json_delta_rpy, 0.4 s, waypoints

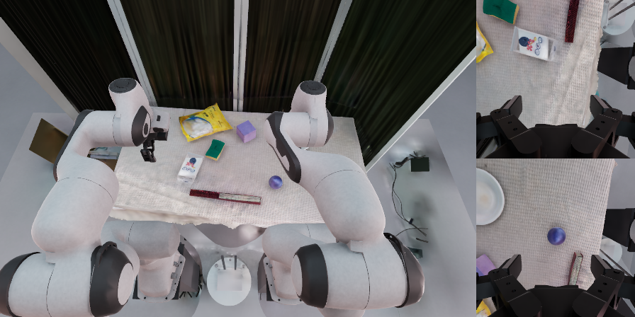R 341 -246 290, -2 -1 -100, -100 -3 2, 85. L 332 255 304, 1 0 -100, -100 0 -1, 85. Camera -187 -43 1165, 49 0 -87, 1 -100 1

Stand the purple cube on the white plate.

{"right": {"position": {"x": 120.5, "y": 71.1, "z": -68.7}, "rotation": {"roll": 0.3, "pitch": -0.3, "yaw": 12.8}}}
